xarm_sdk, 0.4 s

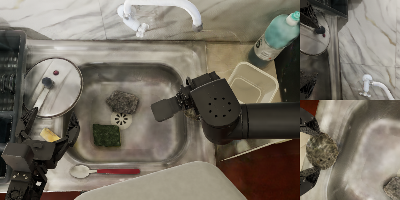R 399 -178 160, 13 -17 -98, 94 35 6, 66. L 369 232 269, 94 -13 -30, -14 -99 0, 92. Camera 150 15 992, 31 -5 -95, -2 -100 4
right.set_servo_cartesian([398.8, -177.7, 159.9, 176.3, 11.8, 109.7])
right.set_gripper_position(608)
left.set_servo_cartesian([368.7, 231.8, 269.0, -179.4, -72.4, -8.3])
left.set_gripper_position(850)

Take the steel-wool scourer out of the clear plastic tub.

right.set_servo_cartesian([399.8, -177.1, 149.6, 176.2, 11.9, 109.8])
right.set_gripper_position(544)
